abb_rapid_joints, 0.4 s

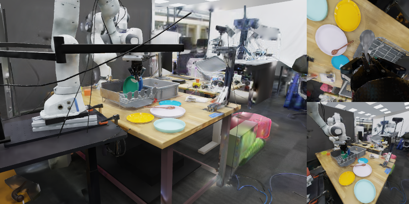R joints -3 10 19 -136 -4 147 -17, 490 149 219, 2 2 -100, -60 80 0, 14. Camera -220 -1120 476, 53 80 -28, 83 -56 0
MoveAbsJ [-2.7,10.0,19.2,-135.9,-4.2,146.6,-17.2], vmax, fine, tool0;
g_MoveTo 13.5;

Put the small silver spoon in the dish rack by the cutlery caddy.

MoveAbsJ [0.8,8.1,22.3,-135.9,0.5,143.9,-9.2], vmax, fine, tool0;
g_MoveTo 0.1;
